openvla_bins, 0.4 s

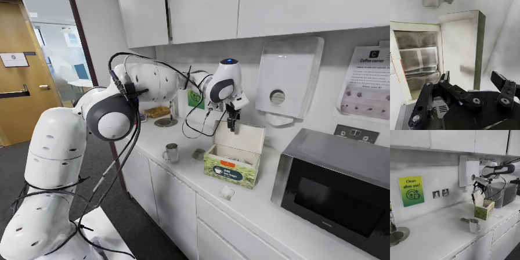R 209 -23 859, 23 70 68, 43 -69 57, 88. Camera 587, -3 -91 -42

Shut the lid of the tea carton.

127 143 134 124 124 131 254
